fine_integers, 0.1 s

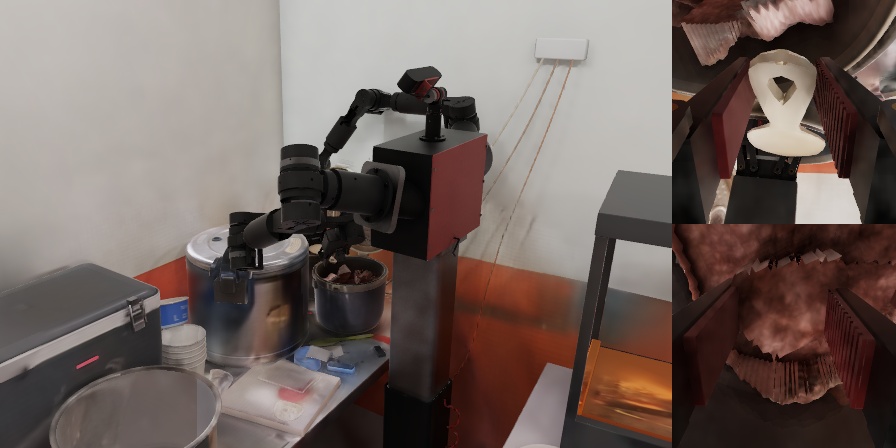R 541 -281 126, -1 0 -100, -49 -87 0, 40. L 344 -117 232, 52 -45 -72, 56 82 -11, 32. Camera -763 1386 1045, 55 -76 -34, -81 -59 0
54066,-28067,12631,-30402,7915,84,3994,34368,-11701,23186,6596,23268,-4090,3158

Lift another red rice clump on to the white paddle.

54288,-28095,13892,-30484,7967,54,4110,34369,-11701,23203,6598,23277,-4094,0
